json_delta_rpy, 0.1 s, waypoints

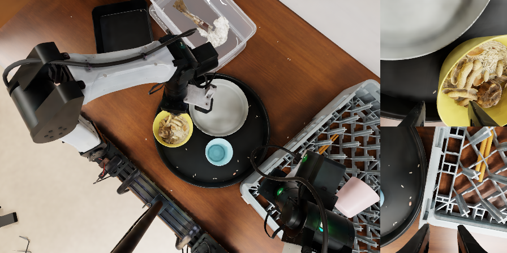R 251 -181 167, 20 1 -98, 7 -100 0, 25. L 242 148 76, -19 -12 -97, -81 -54 23, 38. Camera 149 6 769, 11 11 -99, 67 -74 -1

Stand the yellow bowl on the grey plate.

{"right": {"position": {"x": 0.0, "y": -0.3, "z": -0.1}, "rotation": {"roll": 0.5, "pitch": -0.4, "yaw": -0.1}, "grip": 0.28}, "left": {"position": {"x": -2.4, "y": 3.7, "z": -30.7}, "rotation": {"roll": 0.2, "pitch": 0.6, "yaw": -0.1}, "grip": 0.40}}
